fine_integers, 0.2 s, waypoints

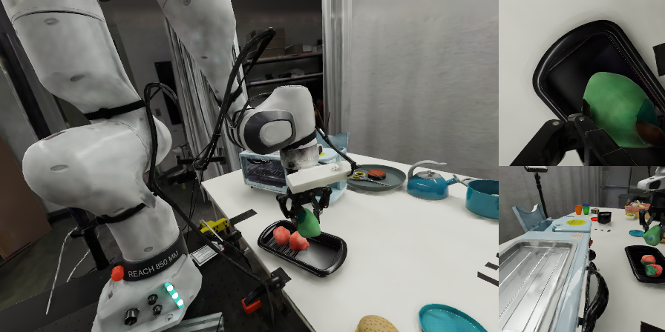R 355 -60 120, 1 -3 -100, -95 30 -2, 53. Camera 56 -424 466, 39 86 -33, 87 -46 -17
35467,-6047,11987,18500,-25248,470,5328

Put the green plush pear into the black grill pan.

37698,-7327,6885,18452,-25452,-36,1302
